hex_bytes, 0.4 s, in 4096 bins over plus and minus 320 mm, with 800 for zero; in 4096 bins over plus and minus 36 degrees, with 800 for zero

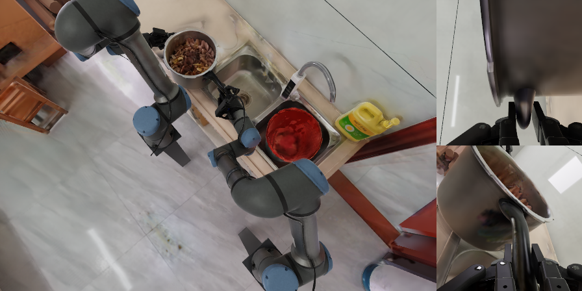R 17 943 487, -39 27 88, 54 -71 46, 23. L -224 965 776, 98 0 20, 0 100 0, 19. Camera 1819, 0 97 22, 100 0 0

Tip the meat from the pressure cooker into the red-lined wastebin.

83F8407D27F07F3803FF08107A080F80380B7FFFFF
